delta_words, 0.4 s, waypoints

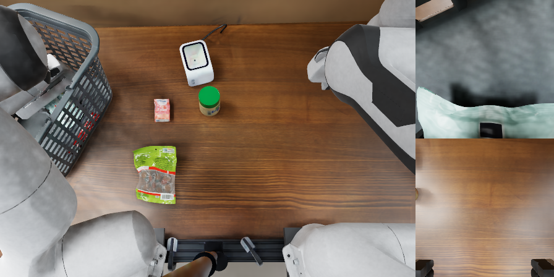R 283 563 310, -2 100 0, 100 2 -1, 78. L -487 843 410, 13 99 -11, 74 -2 68, 66. Camera 902, -2 95 32, 100 2 0

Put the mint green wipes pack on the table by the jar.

L left 3 up 148 away 14 tipaway 7 tipleft 7 close 5
